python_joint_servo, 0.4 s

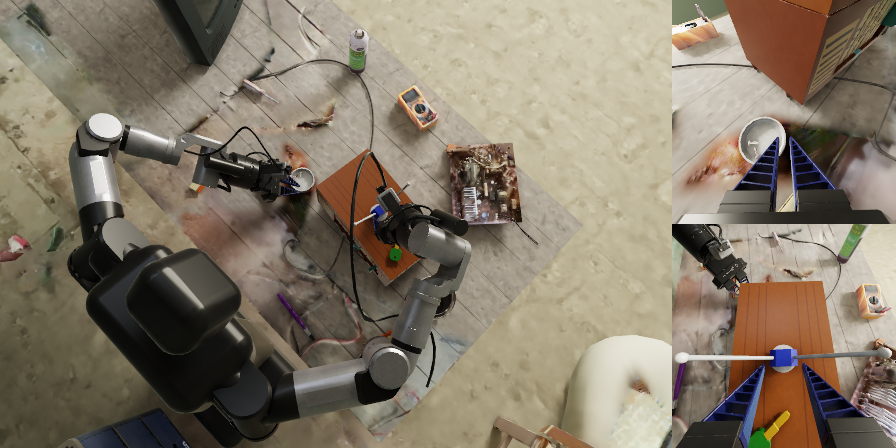R joints -84 -54 52 -60 -111 81 -147, 513 -120 201, 8 61 -79, 99 -14 -1, 56. L joints -50 75 -71 -110 52 13 72, 431 133 32, 51 -60 -62, -76 -65 0, 17. Camera 210 -256 1451, 15 16 -97, 70 -71 -1
right.servo_j([-1.466, -0.934, 0.905, -1.042, -1.929, 1.408, -2.572])
right.gripper.move(0.056)
left.servo_j([-0.870, 1.310, -1.242, -1.925, 0.913, 0.225, 1.249])
left.gripper.move(0.017)

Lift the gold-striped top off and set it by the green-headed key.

right.servo_j([-1.430, -1.096, 0.881, -1.063, -1.983, 1.498, -2.546])
right.gripper.move(0.057)
left.servo_j([-1.332, 1.389, -1.329, -1.991, 1.521, 0.621, 1.481])
left.gripper.move(0.033)
